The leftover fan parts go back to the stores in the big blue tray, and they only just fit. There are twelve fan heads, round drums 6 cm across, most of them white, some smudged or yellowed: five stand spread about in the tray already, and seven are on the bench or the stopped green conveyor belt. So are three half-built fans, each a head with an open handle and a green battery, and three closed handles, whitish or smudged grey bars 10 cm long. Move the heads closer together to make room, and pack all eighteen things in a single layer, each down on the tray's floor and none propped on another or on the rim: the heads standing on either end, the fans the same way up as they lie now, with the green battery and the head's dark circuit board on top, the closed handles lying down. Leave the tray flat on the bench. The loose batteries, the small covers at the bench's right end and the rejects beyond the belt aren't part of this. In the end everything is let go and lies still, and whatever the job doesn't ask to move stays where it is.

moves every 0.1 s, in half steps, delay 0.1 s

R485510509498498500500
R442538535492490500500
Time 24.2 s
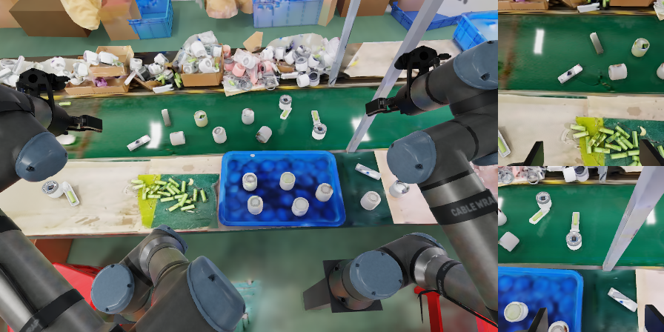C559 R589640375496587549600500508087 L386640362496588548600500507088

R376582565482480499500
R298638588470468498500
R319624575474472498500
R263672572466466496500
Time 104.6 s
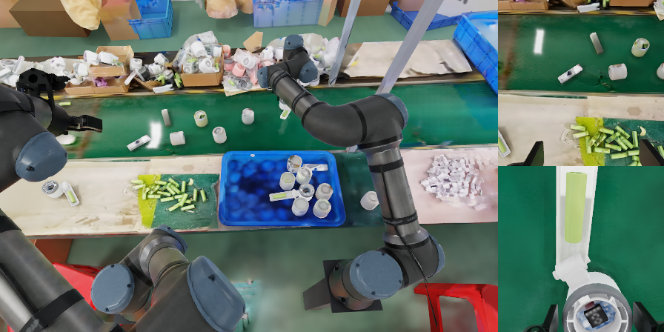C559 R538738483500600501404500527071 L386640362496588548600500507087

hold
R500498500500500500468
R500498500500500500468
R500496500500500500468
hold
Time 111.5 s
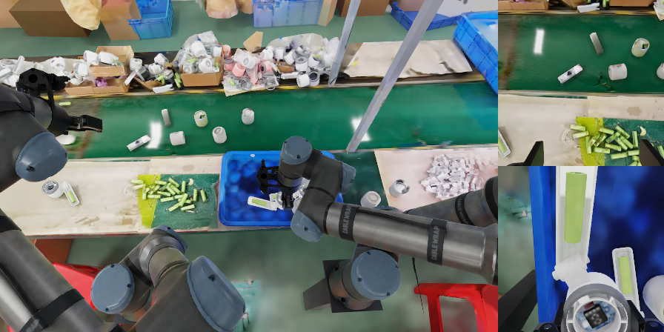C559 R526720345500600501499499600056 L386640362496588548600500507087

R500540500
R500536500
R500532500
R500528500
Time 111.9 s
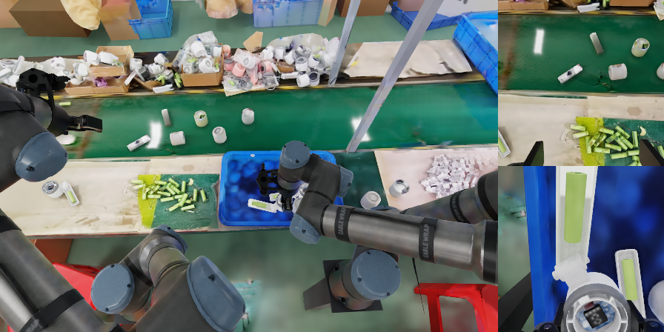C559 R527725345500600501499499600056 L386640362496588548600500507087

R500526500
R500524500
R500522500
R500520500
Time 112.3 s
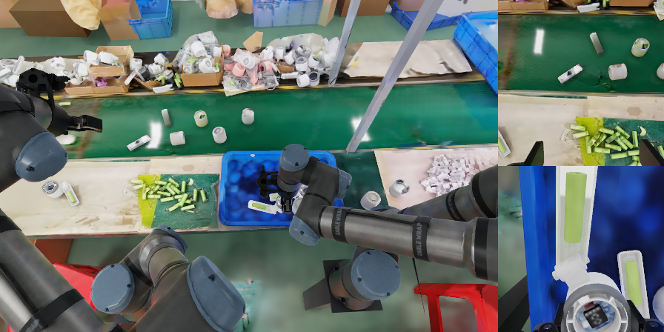C559 R527728345500600501499499600056 L386640362496588548600500507087

R500518500
R500516500
R500514500
R500514500
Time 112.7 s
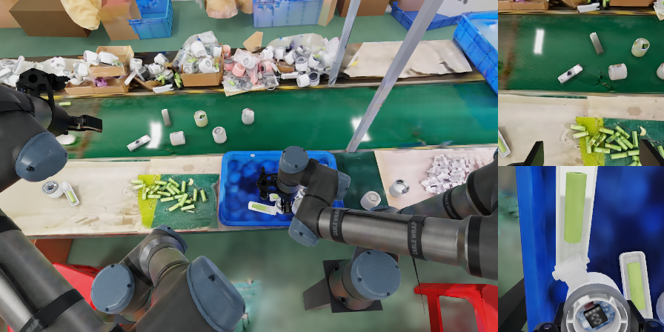C559 R527730344500600501499499600056 L386640362496588548600500507087

R500512500
R500512500
R498510500
R498508500
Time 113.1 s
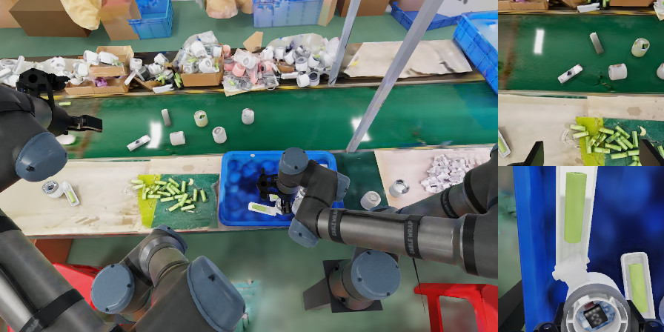C559 R527732344500600501499499600056 L386640362496588548600500507087

R498508500
R500508500
R500508500
R500508500
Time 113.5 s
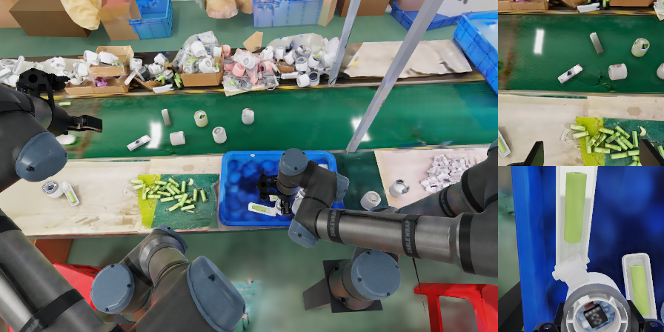C559 R527733344500600501499499600056 L386640362496588548600500507087

R500508500
R500508500
R500508500
R500506502
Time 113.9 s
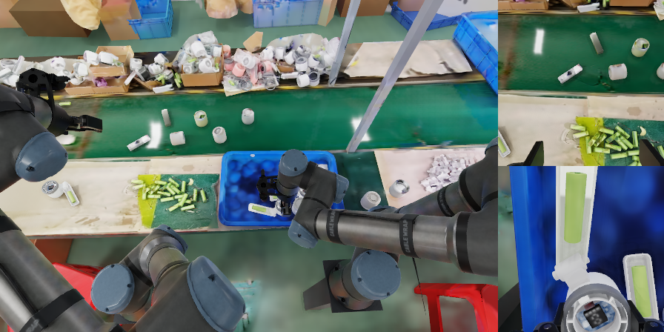C559 R527734344500600501499499600056 L386640362496588548600500507087

R500504502
R500502502
R500502500
hold
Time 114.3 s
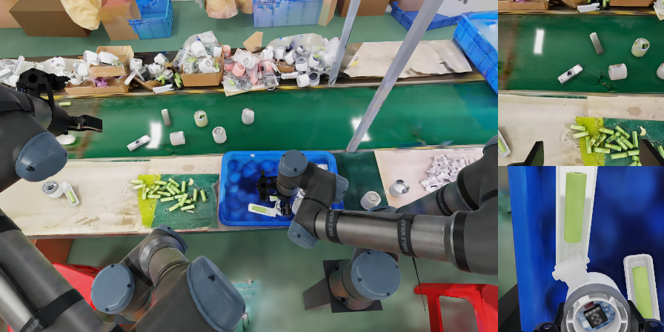C559 R527734344500600501499499600056 L386640362496588548600500507087

hold
R500500500500500500515
R500498500500500500515
R500486500500500500515
R500474500500500500515
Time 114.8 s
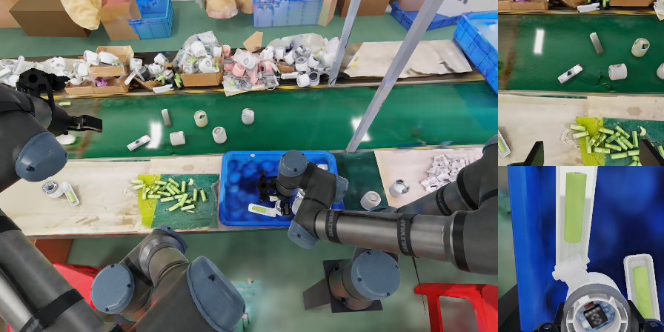C559 R527734344500600500499500600056 L386640362496588548600500507087

R498464500500500500514
R498456500
R498456500
R498466500
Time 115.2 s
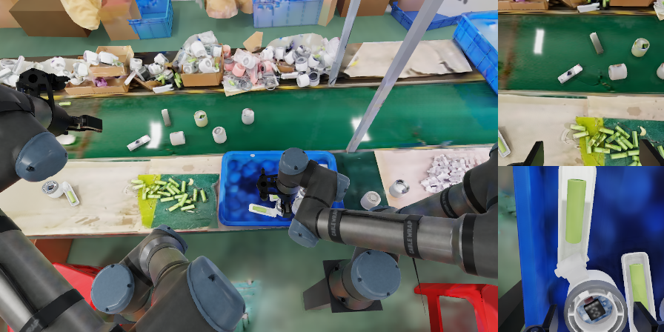C559 R527730344501600500499500600071 L386640362496588548600500507087

R498476500
R498486500
R498492500
hold
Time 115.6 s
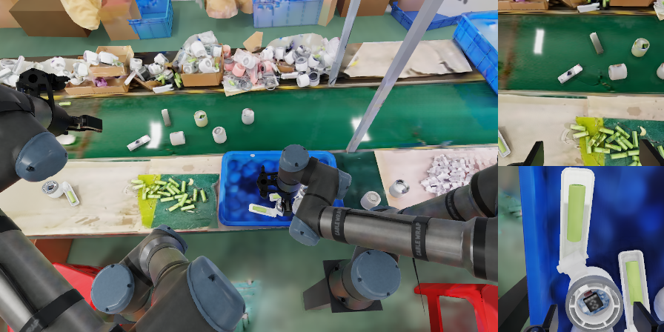C559 R527727344500600500499500600071 L386640362496588548600500507087

hold
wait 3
R516500503500504502500
R554490505500518500500
R612480503498536500500
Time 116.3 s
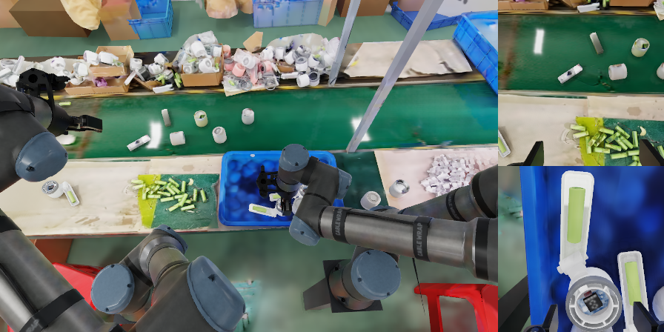C559 R527727345500600501500499600071 L386640362496588548600500507087

R673472496498558500500
R724470479498578500500
R753478459500592500500
R703486460500574500500
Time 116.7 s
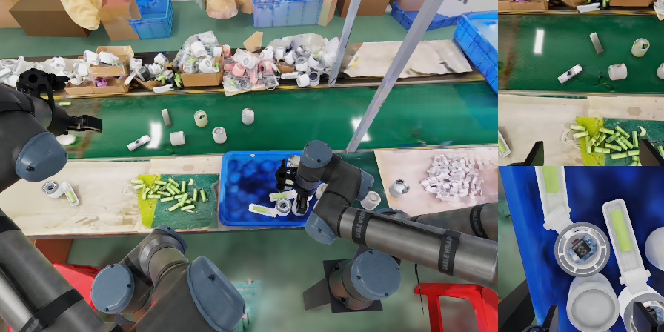C559 R548723344500600500525500597071 L386640362496588548600500507087

R698498442500576500500
R682508431500574500500
R667514426500570500500
R634516434500560500500
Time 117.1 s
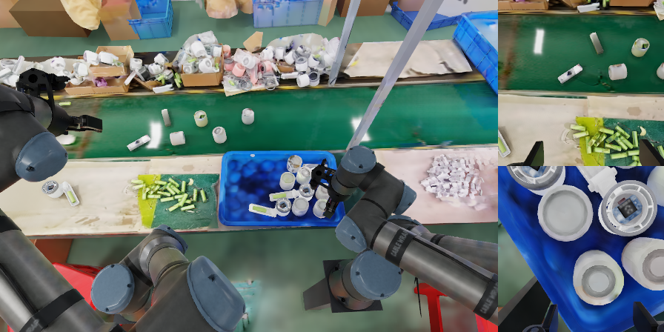C559 R572723338500600500554500584071 L386640362496588548600500507087

R591514451500542500500
R554510469500526500500
R529508484500514500500
R515504491500506500500
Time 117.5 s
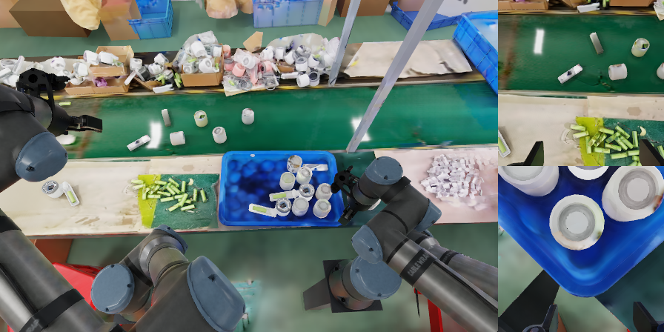C559 R582724332500600501567500574071 L386640362496588548600500507087

R506502496
hold
hold
R496500504
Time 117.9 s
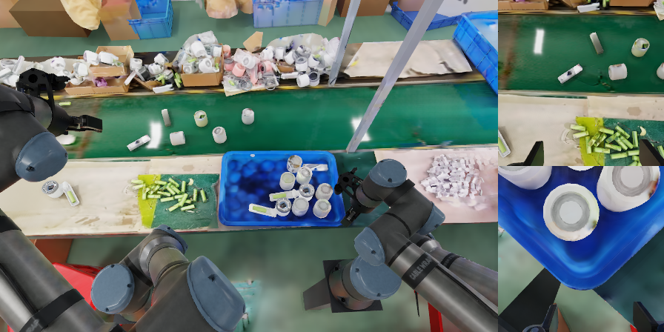C559 R584725331500600501569500572071 L386640362496588548600500507087

R496500504
R496500504
R496498502
R496498502
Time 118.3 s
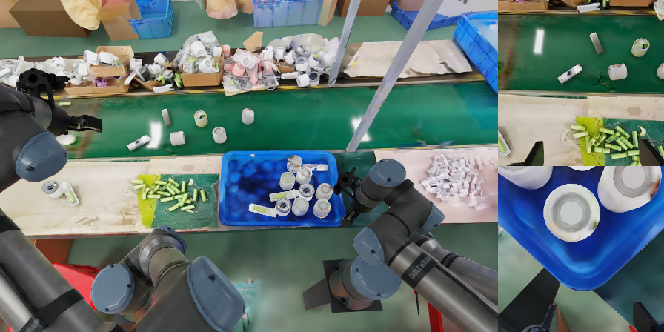C559 R583725331500600500568500573071 L386640362496588548600500507087

hold
hold
hold
R504498502500504500500
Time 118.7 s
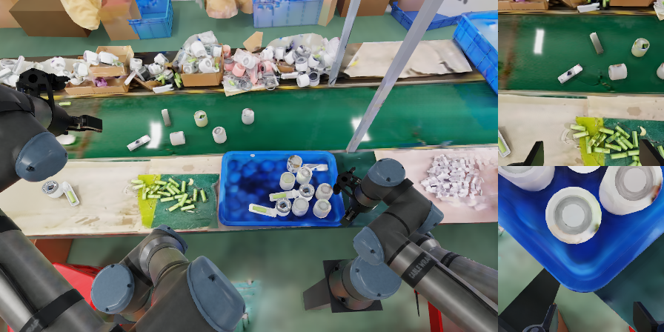C559 R583724332500600501568500573071 L386640362496588548600500507087

R511492513500510500500
R522482529500518500500
R537472552500530500500
R558466574498540500500
R582464595498552500500
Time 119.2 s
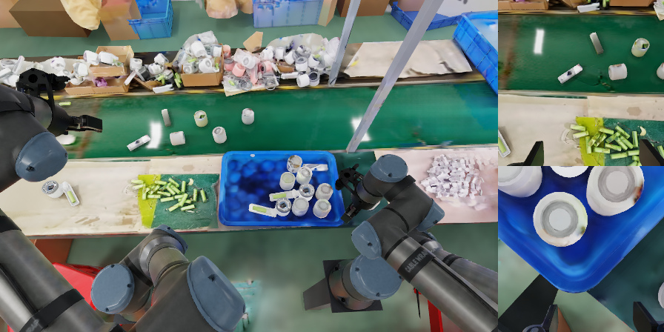C559 R586722336500600501574500567071 L386640362496588548600500507087

R610468611498560500500
R639478621500566500500
R669490622500568500500
R696506614500570500500
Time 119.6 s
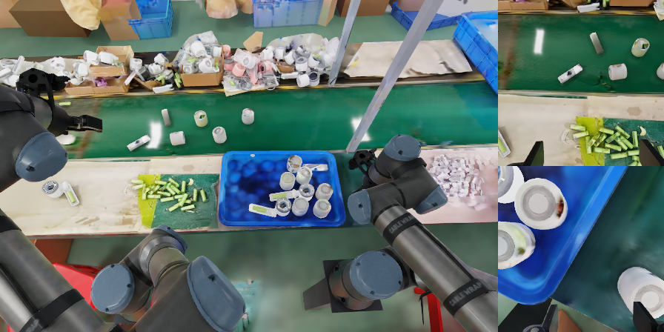C559 R598718349500600500588500547071 L386640362496588548600500507087

R714520599500568500500
R722532577500564500500
R713540555500556500500
R688540535500546500500
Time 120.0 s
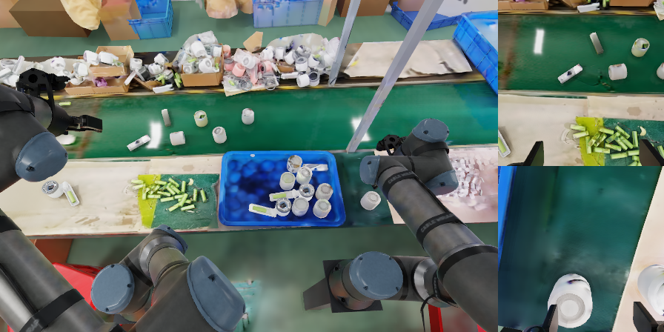C559 R623720361500600500598500521071 L386640362496588548600500507087

R645534519500534500500
R598524508500522500500
R558516501500514500500
R532510500500506500500
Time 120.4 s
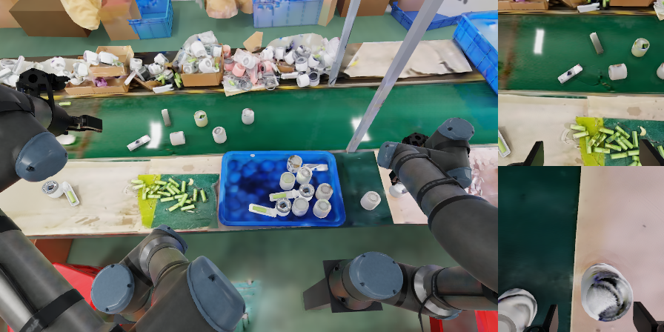C559 R639724364500600500600500507071 L386640362496588548600500507087

R516506499
R508502498
R504502498
hold
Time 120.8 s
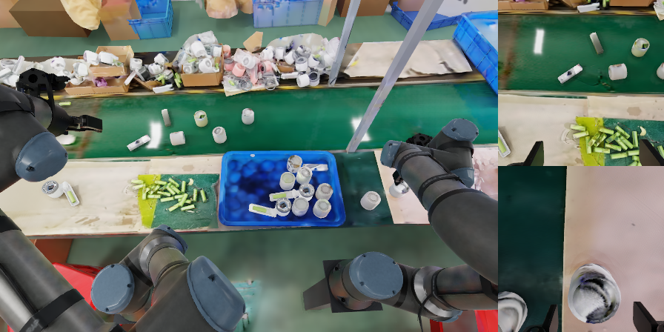C559 R641724364500600500600500506071 L386640362496588548600500507087

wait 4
R500522500
R500566502
R498586500
R498578500
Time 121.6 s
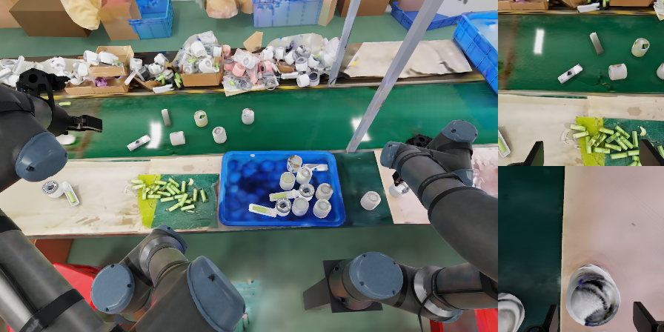C559 R641728364500600500600500506071 L386640362496588548600500507087

R498556498
R498532498
R498516500
R498508500
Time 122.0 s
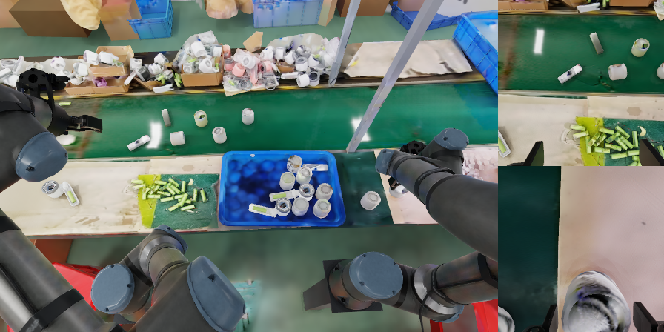C559 R641735363500600500600500506071 L386640362496588548600500507087

hold
hold
hold
hold
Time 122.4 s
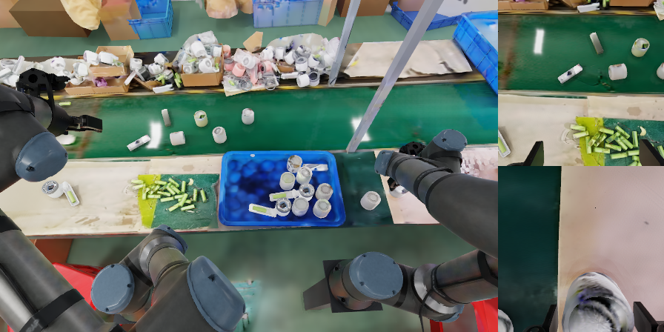C559 R641736363500600500600500506071 L386640362496588548600500507087

hold
hold
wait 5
R502500500500502500468
R500500500500502500468
